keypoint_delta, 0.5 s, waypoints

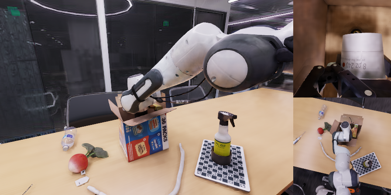R -15 440 704, 13 99 10, 48 3 -88, 70. Camera 512, 0 30 95, 100 2 0

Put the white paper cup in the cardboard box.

R499501499497498499492501506
